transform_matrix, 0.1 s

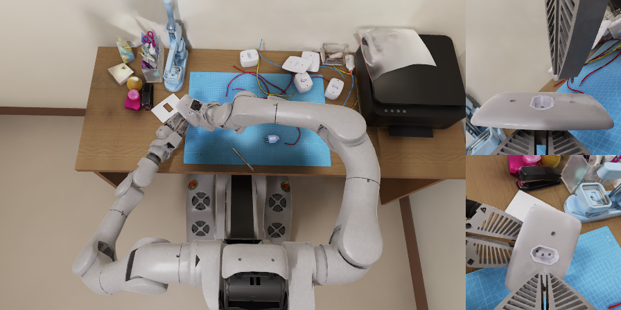R 554 169 135, 45 36 -82, 86 -40 30, 4. L 589 222 85, 88 -45 -16, -45 -68 -57, 12. Camera -15 55 1252, 34 -1 -94, 1 -100 2
right matrix: 0.222 0.865 0.450 0.554 0.840 -0.404 0.362 0.169 0.495 0.298 -0.816 0.135; gripper: 0.004
left matrix: -0.146 -0.450 0.881 0.589 -0.577 -0.685 -0.445 0.222 0.804 -0.573 -0.159 0.085; gripper: 0.012

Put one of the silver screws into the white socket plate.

right matrix: 0.208 0.871 0.445 0.556 0.848 -0.387 0.362 0.172 0.487 0.302 -0.819 0.129; gripper: 0.002
left matrix: -0.146 -0.449 0.882 0.589 -0.578 -0.685 -0.444 0.222 0.803 -0.574 -0.160 0.085; gripper: 0.000
